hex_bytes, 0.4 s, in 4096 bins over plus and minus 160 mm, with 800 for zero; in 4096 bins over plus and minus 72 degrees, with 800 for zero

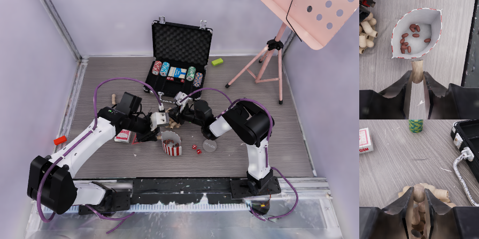R -52 883 513, -87 18 45, 46 0 89, 16. L -99 807 359, 69 72 7, 13 -4 -99, 17. Camera 955, 0 88 47, 100 0 0

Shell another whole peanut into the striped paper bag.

8008008077FF8017FFDBC8038008077FD7FC7FFD5F
